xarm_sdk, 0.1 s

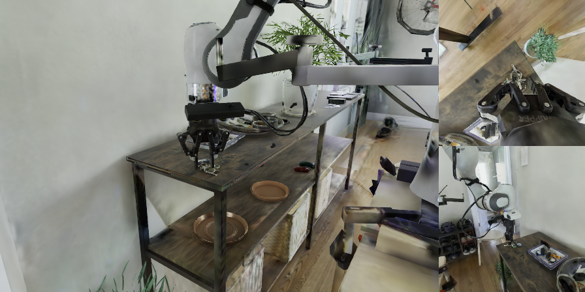R 524 184 23, 0 0 -100, 62 78 -1, 39. Camera 68 758 322, 55 -77 -32, -82 -58 0
arm.set_servo_cartesian([524.1, 183.8, 22.8, -179.7, -0.1, 141.5])
arm.set_gripper_position(371)

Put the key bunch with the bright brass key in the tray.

arm.set_servo_cartesian([524.3, 185.2, 23.8, -179.7, -0.2, 142.0])
arm.set_gripper_position(0)
